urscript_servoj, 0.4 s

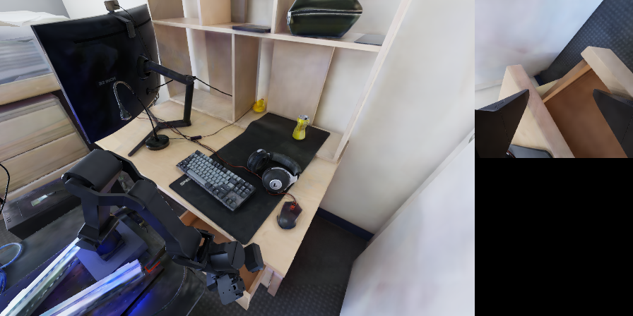R joints -68 117 44 22 -12 73, 192 -375 -19, 43 -50 -76, -53 55 -65, 84. Camera -6 -467 618, 63 42 -65, 56 -83 0
servoj([-1.1859, 2.0437, 0.7733, 0.3857, -0.2082, 1.2761])
rq_move(6)

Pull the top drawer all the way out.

servoj([-1.1979, 2.0366, 0.8141, 0.2634, -0.1547, 1.3146])
rq_move(0)
